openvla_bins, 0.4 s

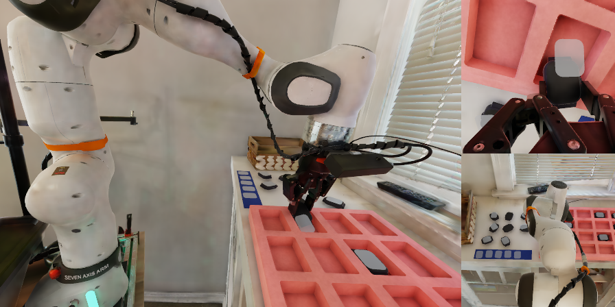R 173 133 455, -13 92 38, -94 1 -35, 44. Camera 286, 7 -96 -26

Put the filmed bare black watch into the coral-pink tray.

132 126 126 126 153 135 11
